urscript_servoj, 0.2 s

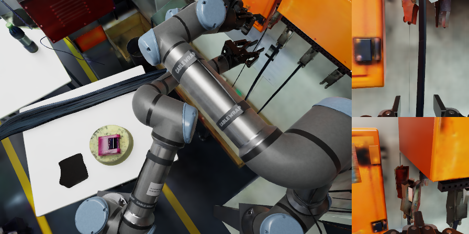R joints -47 -116 -61 -140 24 139, 672 -200 523, 41 -87 -28, -91 -42 0, 0. L joints -110 -155 -63 45 50 -4, 730 -278 316, 50 -86 8, -86 -50 0, 46. Camera 78 6 1071, 36 6 -93, 8 -100 -4
servoj([-0.8207, -2.0235, -1.0614, -2.4439, 0.4192, 2.4220]) # right
rq_move(255) # right
servoj([-1.9147, -2.7105, -1.1083, 0.7832, 0.8756, -0.0710]) # left
rq_move(122) # left

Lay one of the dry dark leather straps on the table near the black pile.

servoj([-1.9148, -2.7126, -1.1049, 0.7876, 0.8762, -0.0764]) # left
rq_move(240) # left
